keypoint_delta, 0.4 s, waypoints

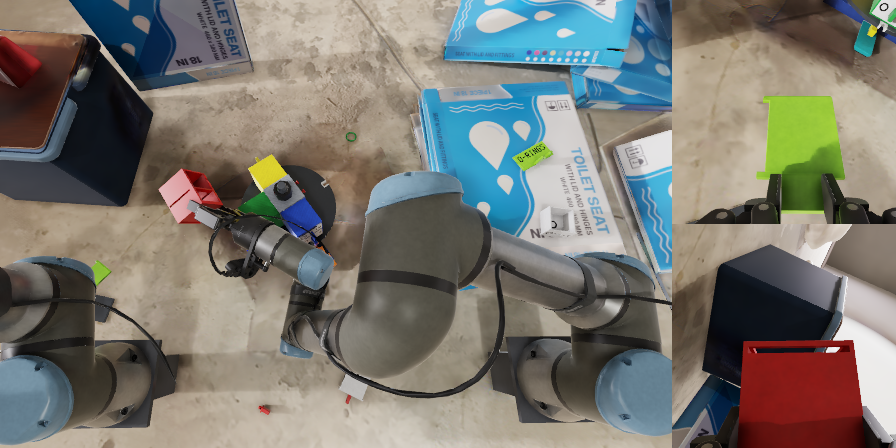R -288 698 285, -87 12 48, -30 -90 -31, 73. L -593 773 96, 52 76 39, 82 -31 -48, 30. Camera 945, 1 94 33, 100 -1 0

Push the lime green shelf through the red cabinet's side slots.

R500500500488463487512537513 L569370585506497473557490435
